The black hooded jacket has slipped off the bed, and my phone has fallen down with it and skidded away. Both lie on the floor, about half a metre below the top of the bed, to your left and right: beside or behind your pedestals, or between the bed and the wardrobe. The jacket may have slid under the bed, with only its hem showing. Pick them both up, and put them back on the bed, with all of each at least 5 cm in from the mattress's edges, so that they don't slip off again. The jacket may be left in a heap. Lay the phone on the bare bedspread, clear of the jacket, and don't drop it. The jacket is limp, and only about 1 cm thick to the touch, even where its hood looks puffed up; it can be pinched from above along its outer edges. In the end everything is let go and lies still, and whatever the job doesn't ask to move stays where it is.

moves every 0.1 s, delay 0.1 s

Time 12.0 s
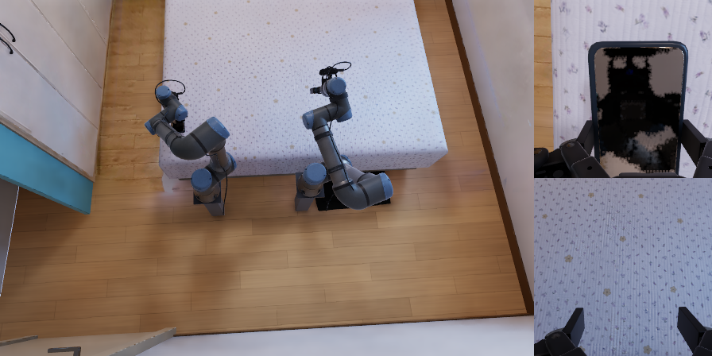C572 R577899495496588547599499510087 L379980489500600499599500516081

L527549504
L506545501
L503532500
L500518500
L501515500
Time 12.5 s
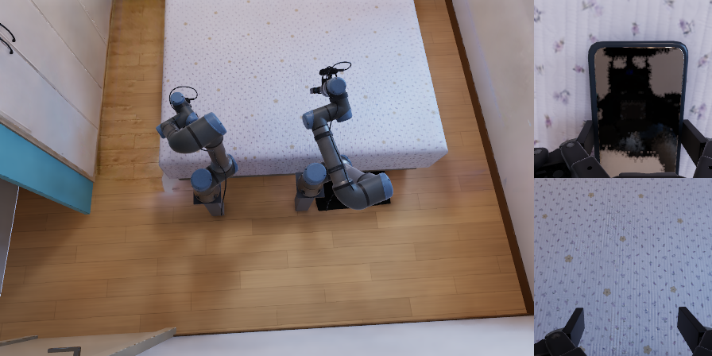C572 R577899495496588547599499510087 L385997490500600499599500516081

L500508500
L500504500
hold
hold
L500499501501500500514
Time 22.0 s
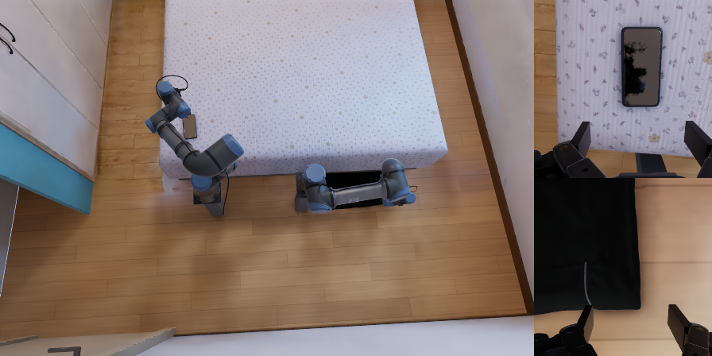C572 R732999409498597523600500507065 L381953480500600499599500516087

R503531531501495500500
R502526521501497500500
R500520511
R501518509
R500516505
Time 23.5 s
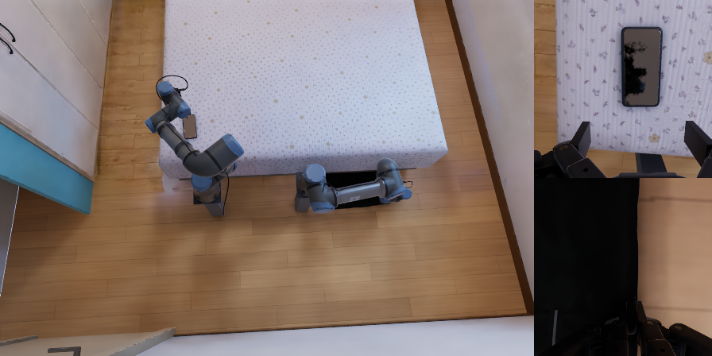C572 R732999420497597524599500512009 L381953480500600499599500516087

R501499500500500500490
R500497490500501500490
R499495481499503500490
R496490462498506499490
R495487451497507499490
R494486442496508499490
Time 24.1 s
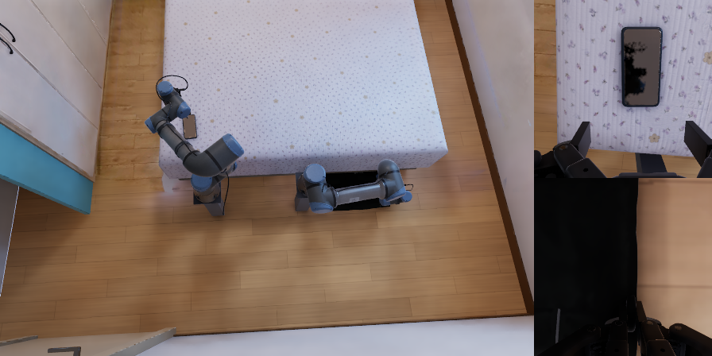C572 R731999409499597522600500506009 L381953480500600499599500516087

R494487443496508500490
R493488440496509500490
R492488437496510500490
R491490434496510500490
R490491434496510501490
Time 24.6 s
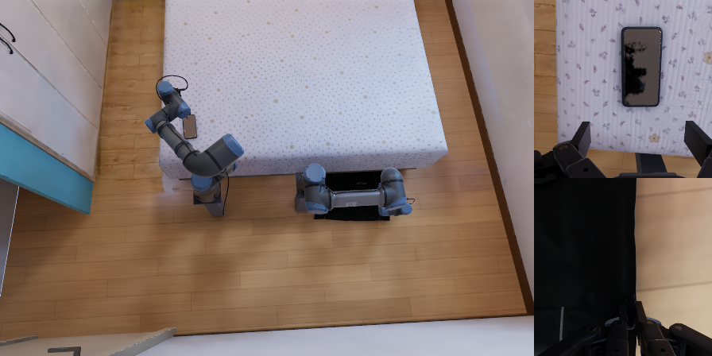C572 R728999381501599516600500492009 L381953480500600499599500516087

R490491434496509501490
R489490434495509501490
R489490434496509500490
R489489434496509500490
R489489434496508501490
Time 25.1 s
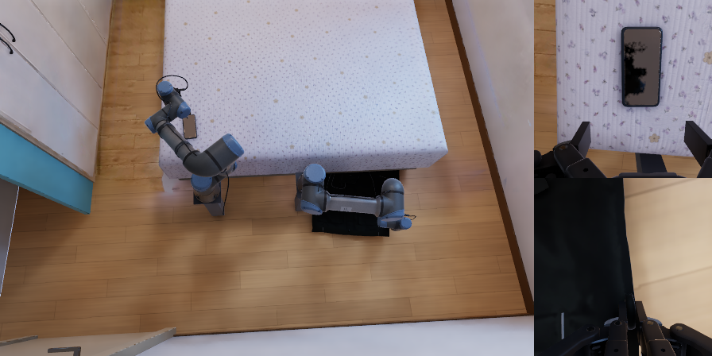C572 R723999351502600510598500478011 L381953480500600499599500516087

R489489435496507501490
R489488435496507501490
R489487435497507501490
R489483435496507501490
R490480436496507501490
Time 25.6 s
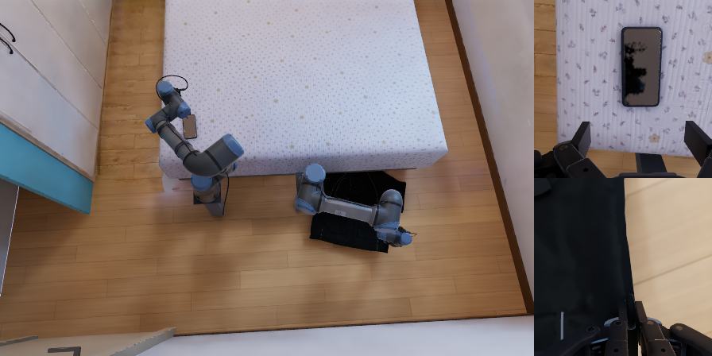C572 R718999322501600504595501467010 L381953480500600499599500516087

R490475439496507501490
R491471440496506501490
R491465444496506501490
R492460446496506502490
R493453453496506502490
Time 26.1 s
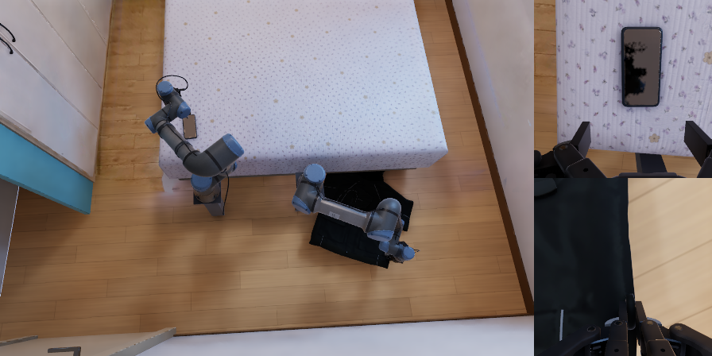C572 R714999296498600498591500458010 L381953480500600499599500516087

R494448457496505501490
R496444467497504501490
R496444473498504501490
R498456483498503501490
R498468488
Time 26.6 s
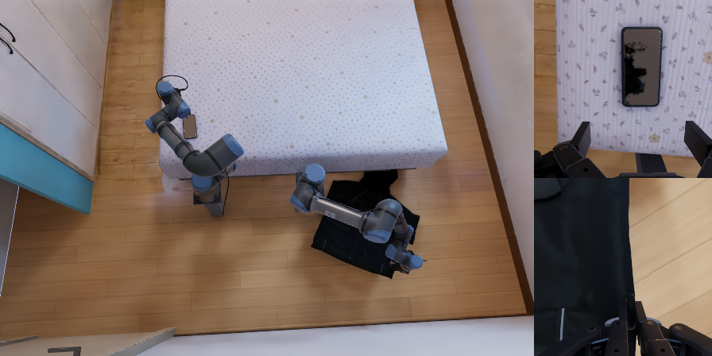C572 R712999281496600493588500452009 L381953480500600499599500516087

R499486495
R499494497
hold
hold
hold
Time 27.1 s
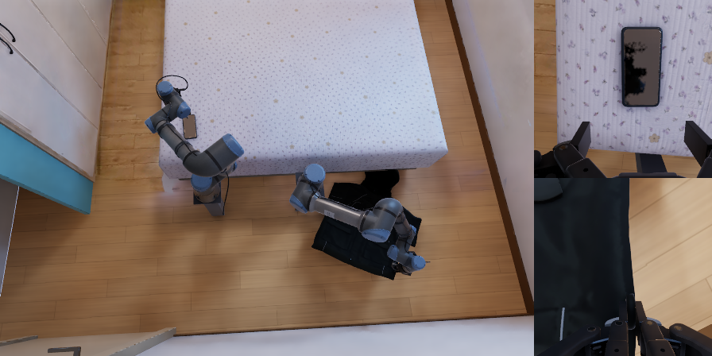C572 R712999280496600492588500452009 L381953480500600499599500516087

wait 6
R500491500499502501490
R500481500498503501490
R502457500497504502490
R505440500498503501490
R506425500498504501490
R506421500498504501490
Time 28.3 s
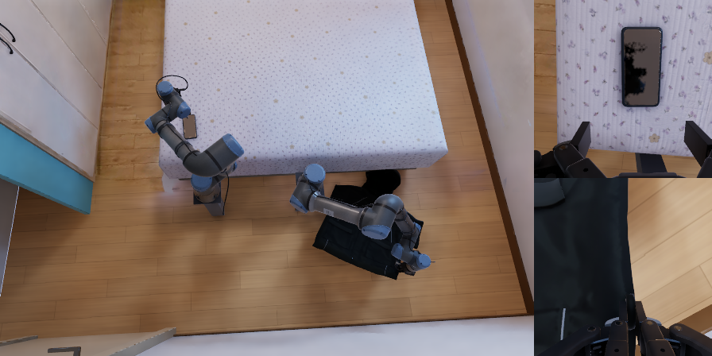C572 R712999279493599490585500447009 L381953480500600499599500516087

R507417502497505501490
R508417503497505501490
R510417506498506501490
R511418508498506501490
R514418512498505501490
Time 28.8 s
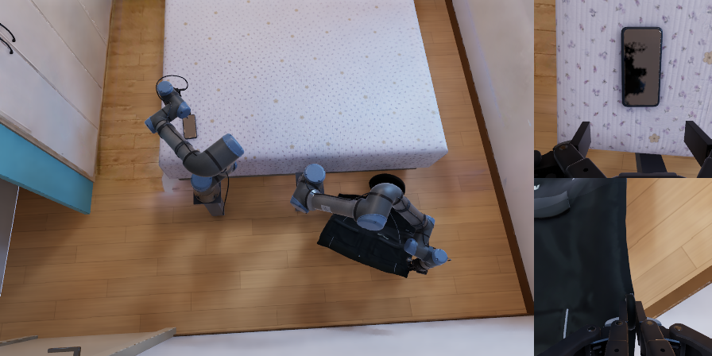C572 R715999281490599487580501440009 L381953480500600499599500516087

R515419515498504501490
R516420519498501501490
R517421521498499501490
R518422525498495501490
R520422526498493501490
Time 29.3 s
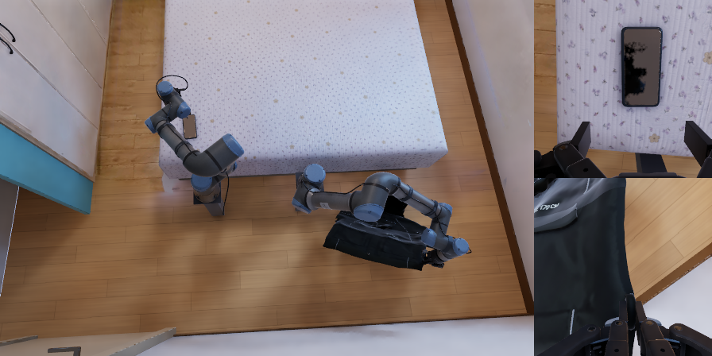C572 R722979289487598484579501439009 L381953480500600499599500516087

R520424529498489501490
R520424529498487501490
R519425532498486501490
R518425533498485500490
R516428536498484500490
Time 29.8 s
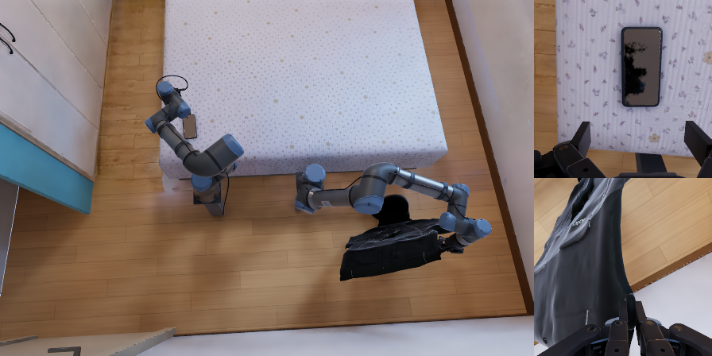C572 R731945302489597479589501455009 L381953480500600499599500516087

R514429537498482500490
R511438536499480500490
R509446534499477500490
R506454533499475500490
R505454534498473499490
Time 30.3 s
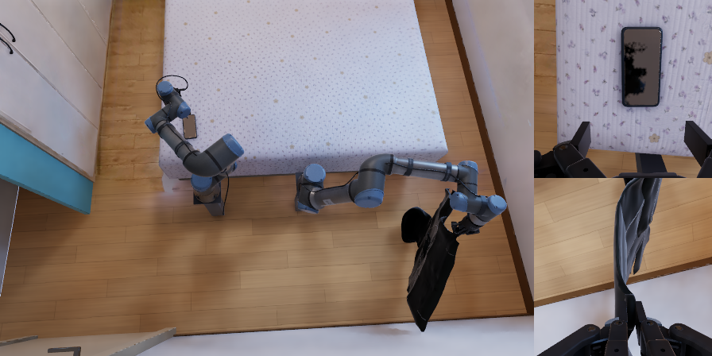C572 R736919318496597475599501487010 L381953480500600499599500516087

R502456536499473499490
R501458538499472499490
R498462541499473500490
R497464544499472500490
R494469546499472499490
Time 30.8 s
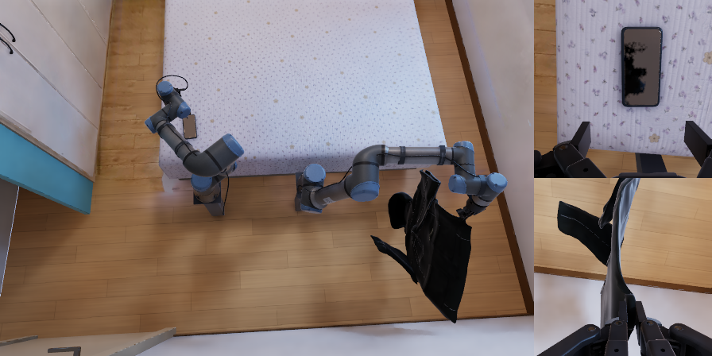C572 R736901335508596474596500530009 L381953480500600499599500516087

R493472548499471499490
R490477550499470499490
R489479551499469499490
R486485552499470499490
R485487552499471498490
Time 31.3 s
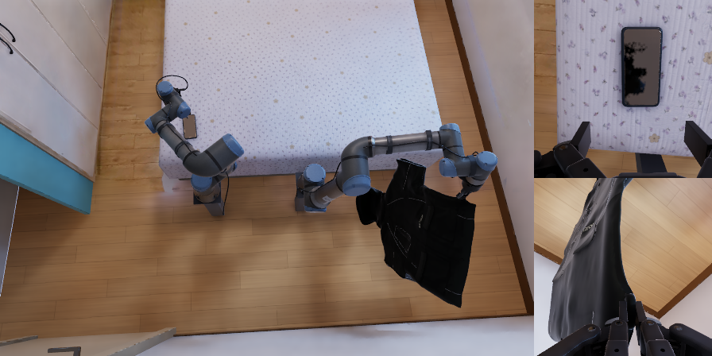C572 R731891357520596479571500570009 L381953480500600499599500516087

R484492553500473499490
R483494553500474499490
R482496553500477499490
R481496552499479498490
R481496552500481498490
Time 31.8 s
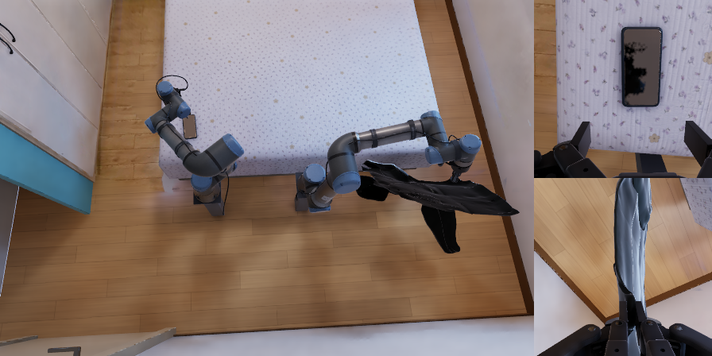C572 R724889380528595488539500592009 L381953480500600499599500516087

R481496552500481498491
R481496552500482499491
R481497552500482499491
R481497552500484499491
R481497551500485498491
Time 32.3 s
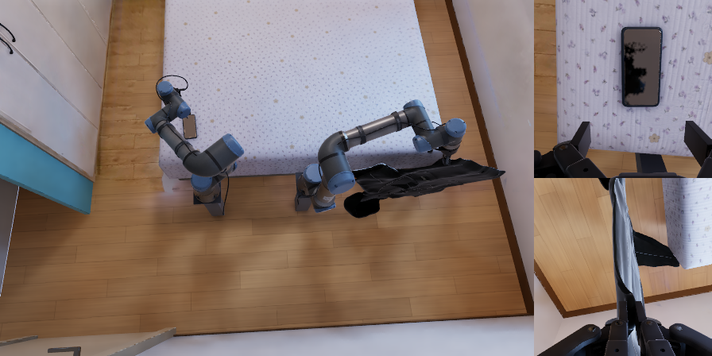C572 R715888403532595496512500599009 L381953480500600499599500516087

R486497540500487498491
R490498529500488498491
R495499514501492499491
R497498507500496499490
R499498501
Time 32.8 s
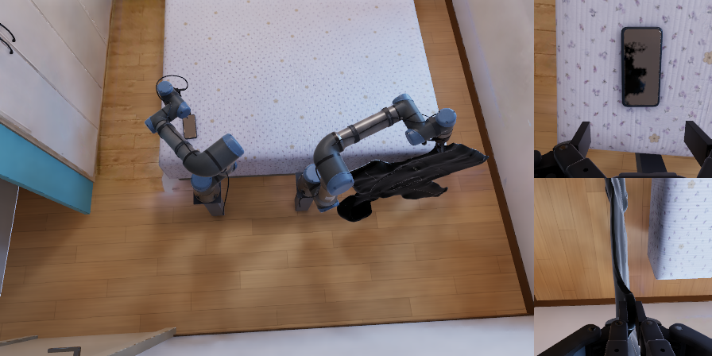C572 R711888415534594501496500600009 L381953480500600499599500516087

hold
hold
hold
hold
hold
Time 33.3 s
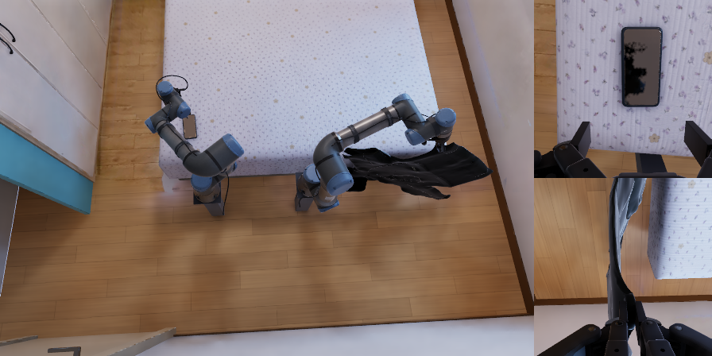C572 R711887415534594501496500600009 L381953480500600499599500516087

hold
hold
hold
hold
hold
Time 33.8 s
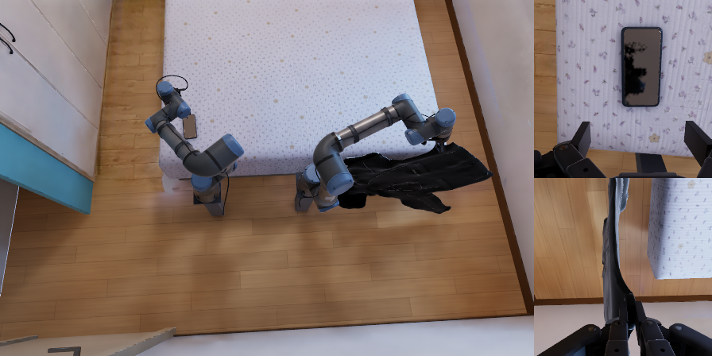C572 R711887415534594501496500600009 L381953480500600499599500516087

hold
hold
hold
hold
hold
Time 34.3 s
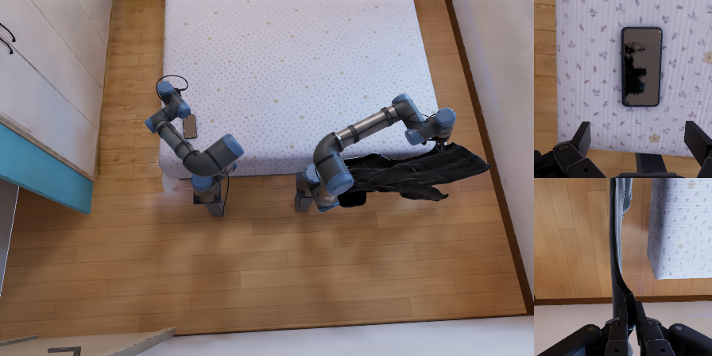C572 R711887415534594501496500600009 L381953480500600499599500516087

hold
hold
hold
hold
hold
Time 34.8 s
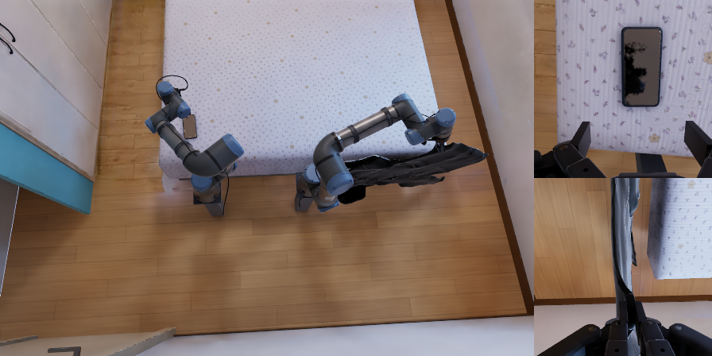C572 R711887415534594501496500600009 L381953480500600499599500516087

hold
hold
hold
hold
hold
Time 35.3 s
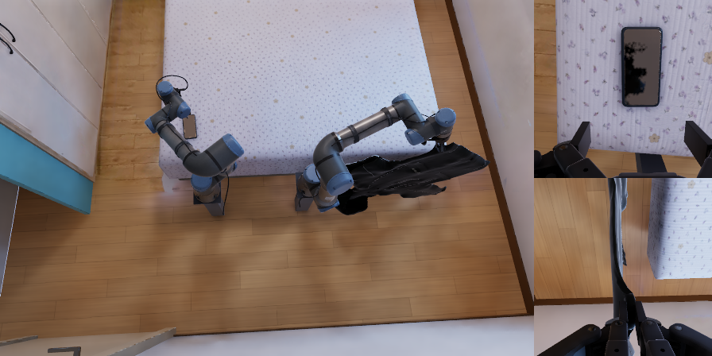C572 R711887415534594501496500600009 L381953480500600499599500516087

hold
hold
hold
hold
hold
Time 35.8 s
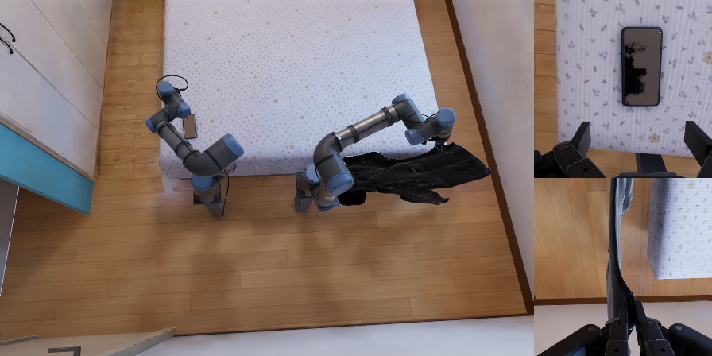C572 R711887415534594501496500600009 L381953480500600499599500516087

hold
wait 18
R499500510501499501491
R497500520501497501491
R494501544502494501490
R492502560502491500490
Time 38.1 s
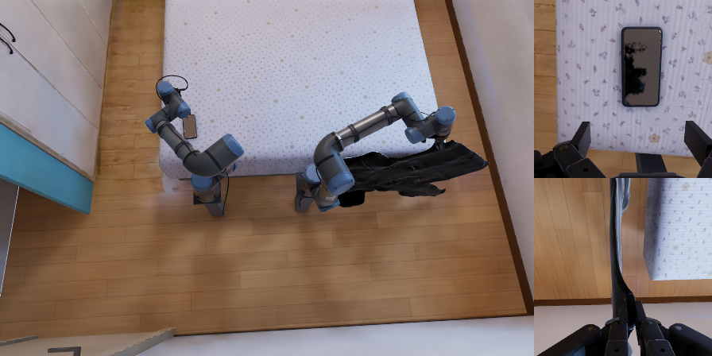C572 R710887422534594503493499600009 L381953480500600499599500516087

R489502577502489500490
R488502580502488501490
R486503584502487501491
R486502583502487501490
R485504584501485500490
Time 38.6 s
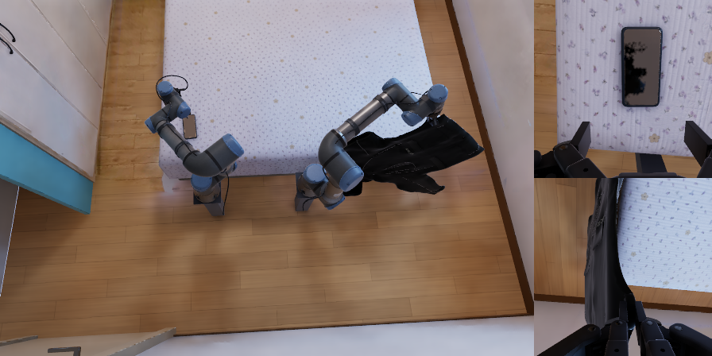C572 R704888458531594513474496596009 L381953480500600499599500516087

R485503584501483499490
R484505584500481498491
R483504584500481498491
R482506583500481498491
R481507583500482498491
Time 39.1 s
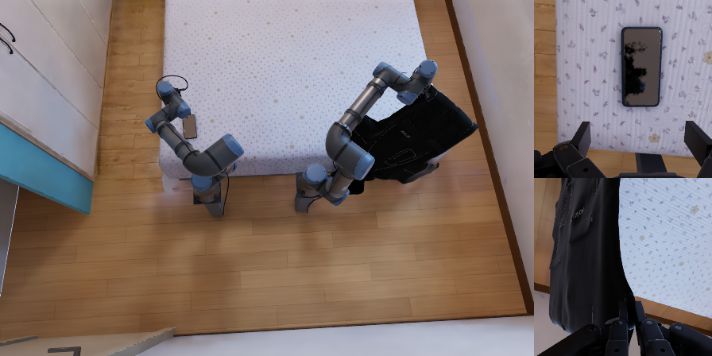C572 R696890496529593522448496585009 L381953480500600499599500516087

R480508582500483498491
R479508583500484498491
R478510582501486498491
R476511582502488498491
R475513581502489498490
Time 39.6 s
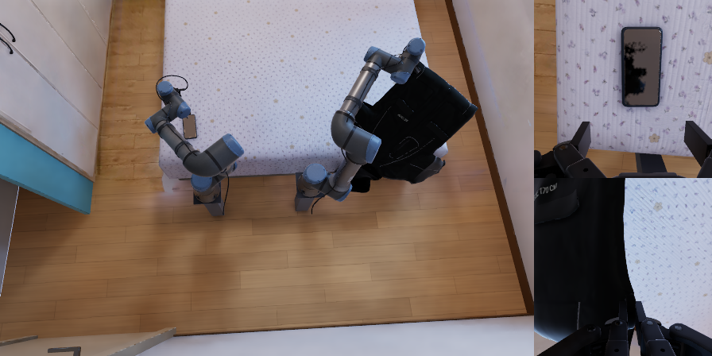C572 R686894533525592529429497570009 L381953480500600499599500516087

R474513580502489498490
R472516579502489499490
R469517578502489499490
R466521577502489499490
R465523575502489498490
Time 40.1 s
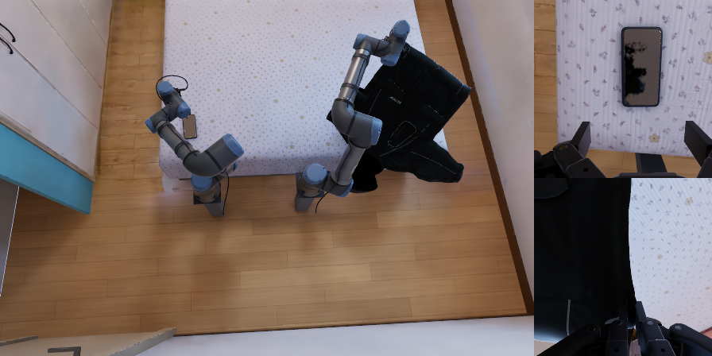C572 R672901568522591536418497557010 L381953480500600499599500516087

R462526573502490498490
R460528571502490499490
R456530567502490499490
R455532565502490499490
R450533561502490499490
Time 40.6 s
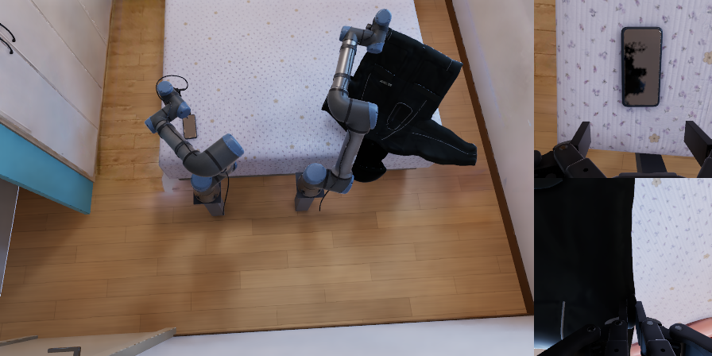C572 R653913600517589543410497543010 L381953480500600499599500516087

R449535559501490499490
R445536554501490499490
R443537553501490499490
R440538548501490499490
R438538546501490499490
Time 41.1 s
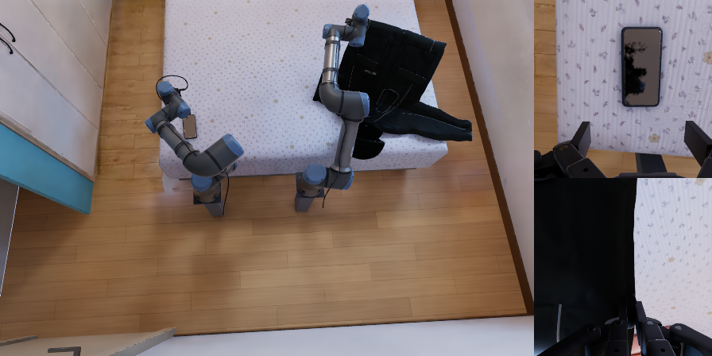C572 R628928624512587547404497528010 L381953480500600499599500516087

R435539542501490498490
R434539540501490498490
R433539535501489498490
R431539532501489499490
R428538526502488499490
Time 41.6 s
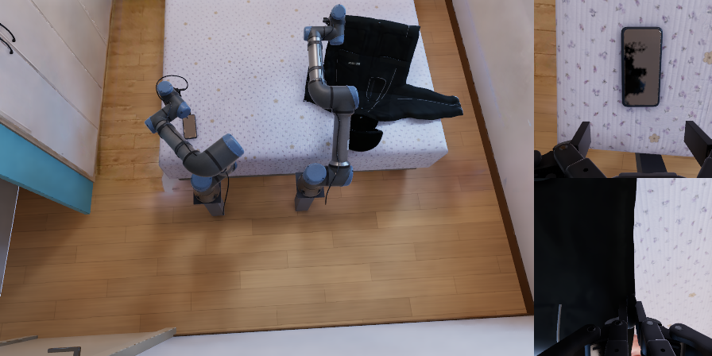C572 R598945641506586550401500512010 L381953480500600499599500516087

R426538523502488498490
R425537517501488498490
R424537514500488498490
R422534510500489499490
R421534508500489499490
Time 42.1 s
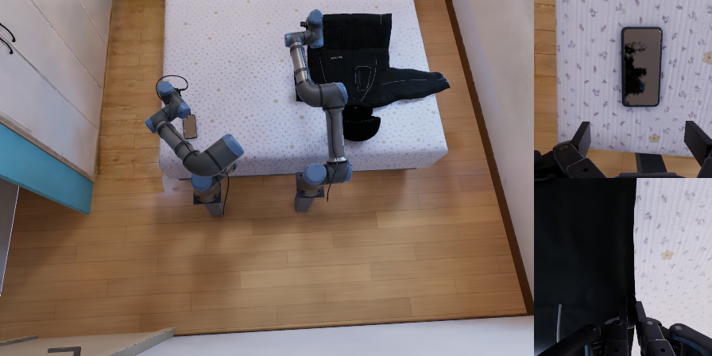C572 R564960649498585553400502493010 L381953480500600499599500516087

R427531504500491499490
R433527503500492499490
R453520501500495500490
R467515501500496500490
R487509500
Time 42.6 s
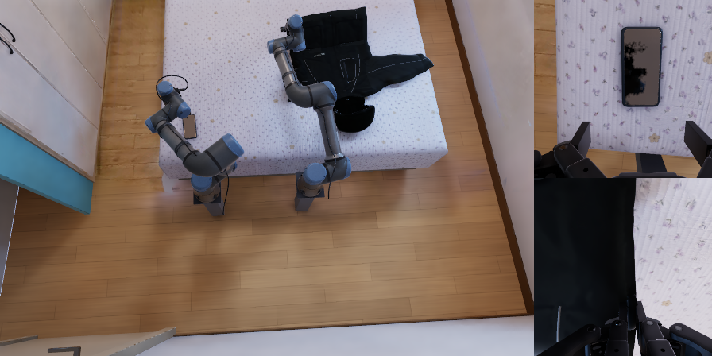C572 R538970651493585553402502482009 L381953480500600499599500516087

R493507499
R499504500
R500504500
R500503499
R500504499
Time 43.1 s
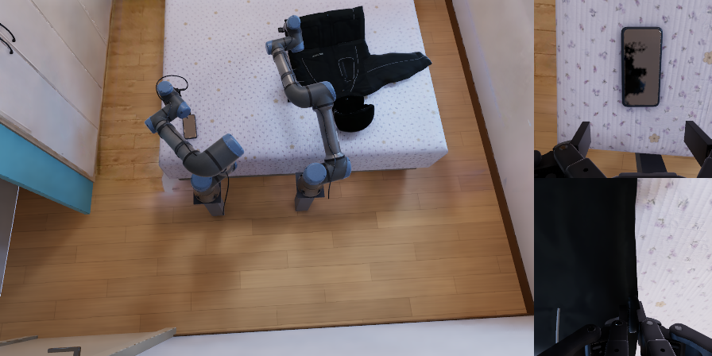C572 R536971651492584553402503481009 L381953480500600499599500516087

R500504499
hold
hold
R490503498500499499490
R480506496500497499490
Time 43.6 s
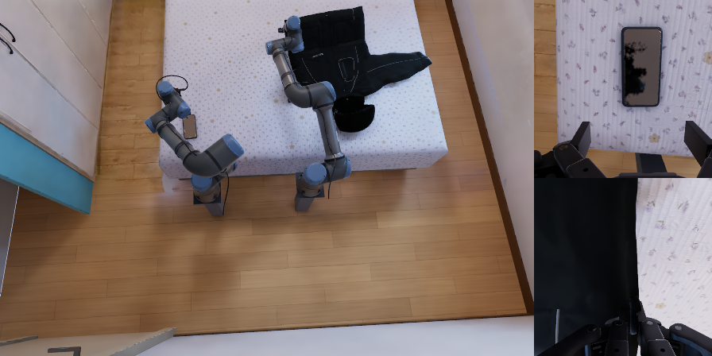C572 R535971650492585553402503481009 L381953480500600499599500516087

R458511492500494499490
R445514489500492499490
R431517484500490499490
R428518482500489499490
R428518480500489499491
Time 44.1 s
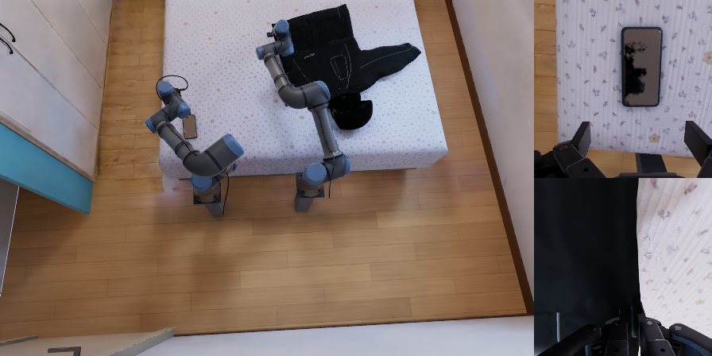C572 R511978645487585551405505469009 L381953480500600499599500516087

R430516480500490499491
R435516479500491499490
R437515480500492500490
R439515479500493500490
R439514478500493500490
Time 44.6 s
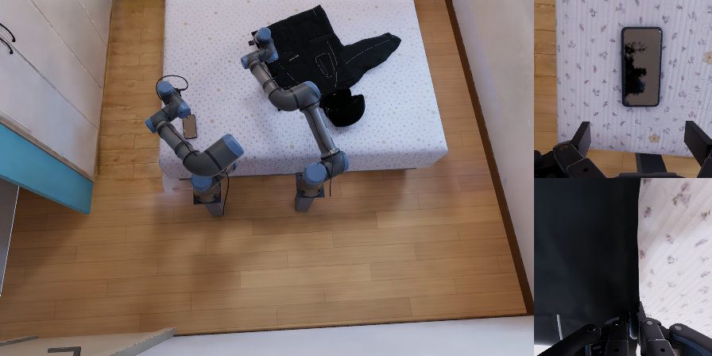C572 R481985635481585549410505456009 L381953480500600499599500516087

R441512477500493500490
R444512477500493500490
R457510482500495500490
R468506487501496501490
R485503494
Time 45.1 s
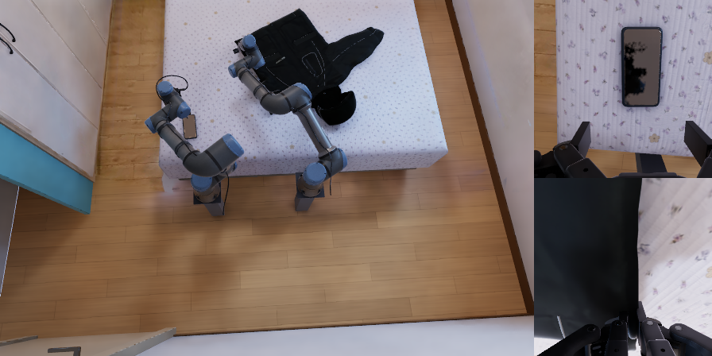C572 R459989626477585547415506448010 L381953480500600499599500516087

R493501497
hold
hold
hold
R500500500500500500534
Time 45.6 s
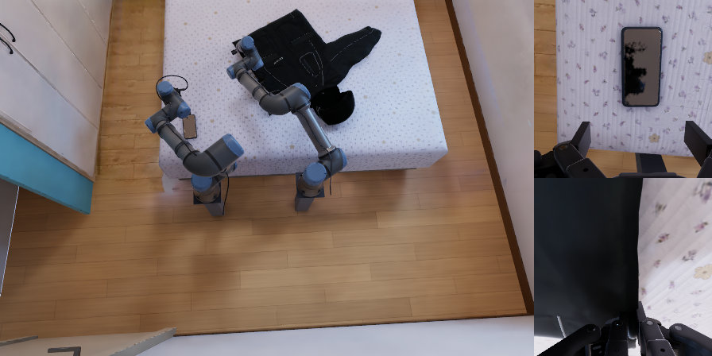C572 R457990626476585547415505447009 L381953480500600499599500516087

R500499500500500500534
R500499500500500500534
R500499500500500500525
R502487495500500500513
R505476491
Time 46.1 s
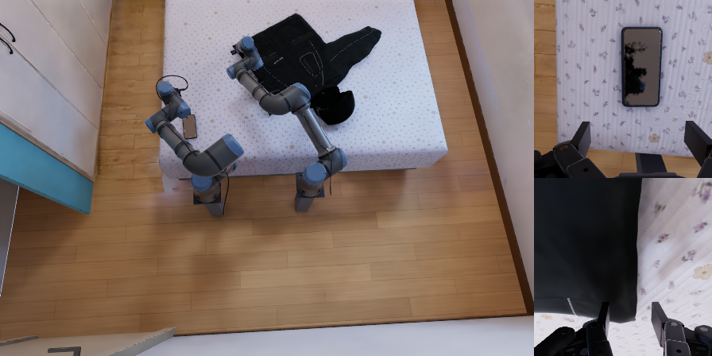C572 R457989625476585547415505447043 L381953480500600499599500516087

R508453479
R510438472
R508429463
R506432461
R502449467
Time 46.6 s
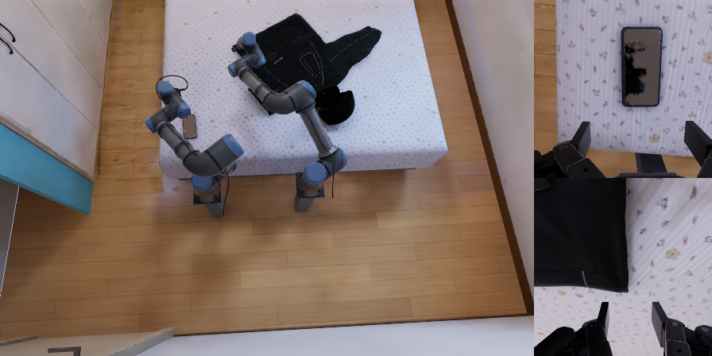C572 R460964612476585547415505447043 L381953480500600499599500516087

R502463475
R501483488
R501492495
hold
hold
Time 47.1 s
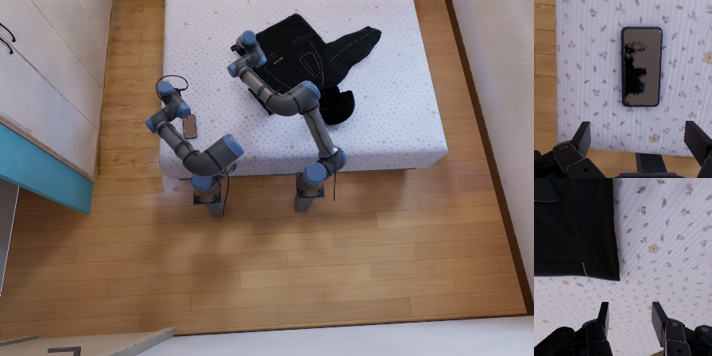C572 R461955606476585547415505447043 L381953480500600499599500516087

hold
hold
hold
hold
hold
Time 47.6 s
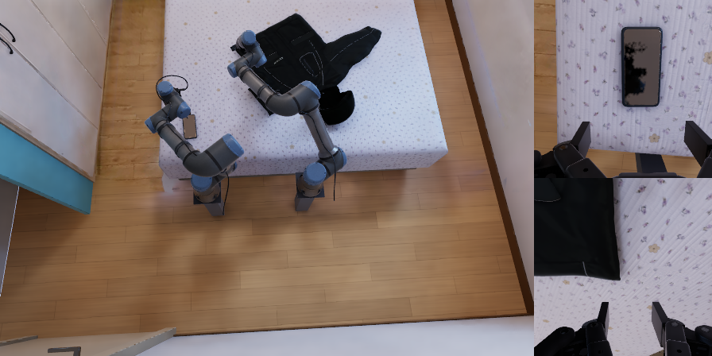C572 R461954606476585547415505447043 L381953480500600499599500516087

hold
hold
hold
hold
hold
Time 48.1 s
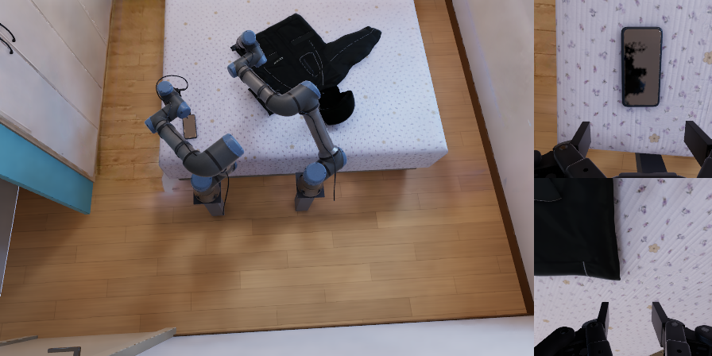C572 R461954606476585547415505447043 L381953480500600499599500516087

done
